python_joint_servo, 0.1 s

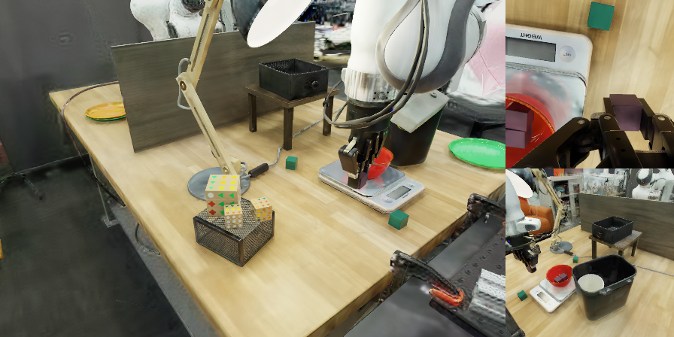R joints 43 3 -32 -164 -1 167 3, 355 59 86, 2 -3 -100, -13 99 -3, 26. Camera 27 563 433, 70 -52 -49, -61 -79 -2
arm.servo_j([0.750, 0.047, -0.563, -2.854, -0.017, 2.912, 0.046])
arm.gripper.move(0.026)

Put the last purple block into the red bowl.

arm.servo_j([0.691, -0.084, -0.641, -2.819, -0.124, 2.750, 0.053])
arm.gripper.move(0.000)
